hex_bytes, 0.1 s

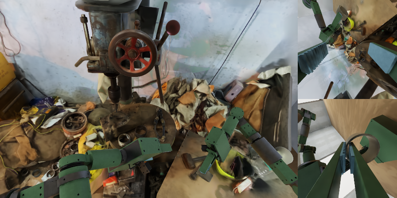R 234 583 300, -59 40 -70, 51 86 6, 6. L 53 479 304, 70 55 45, -64 76 7, 82. Camera 918, 3 63 77, 100 -4 0

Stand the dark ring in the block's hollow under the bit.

8556C483490B7EB879FFF8317A58148388979DD08A
